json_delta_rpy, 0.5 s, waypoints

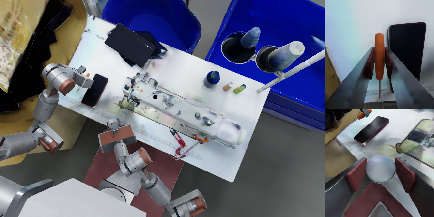R 304 162 78, 43 57 -70, 67 -72 -17, 45. L 448 399 48, 20 0 -98, -8 -100 -1, 15. Camera 339 -88 1141, 12 6 -99, 42 -91 0

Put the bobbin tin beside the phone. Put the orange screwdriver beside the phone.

{"right": {"position": {"x": 69.4, "y": 75.4, "z": -38.1}, "rotation": {"roll": -1.0, "pitch": -12.3, "yaw": 5.3}, "grip": 0.40}, "left": {"position": {"x": -5.8, "y": 21.0, "z": -31.7}, "rotation": {"roll": -1.2, "pitch": -2.3, "yaw": 4.4}, "grip": 0.12}}
